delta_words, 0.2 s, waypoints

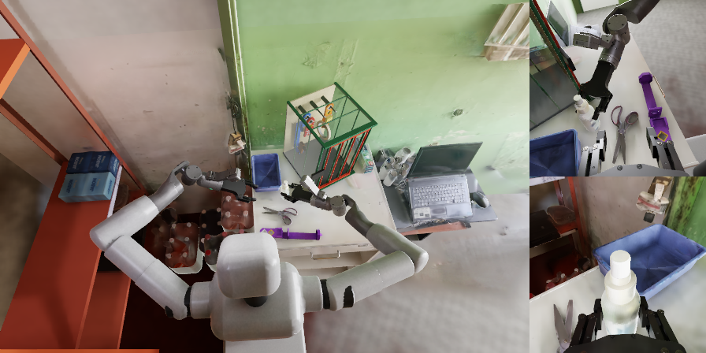R 84 1140 624, -81 33 49, 50 -4 86, 40. L -55 995 534, 89 45 -4, -8 8 -99, 50. Camera 1241, -1 85 52, 100 1 0

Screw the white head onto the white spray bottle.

R left 2 down 3 tipnear 1 tipleft 1 close 40 L left 4 down 4 near 2 tipnear 1 ccw 1 tipright 1 open 1
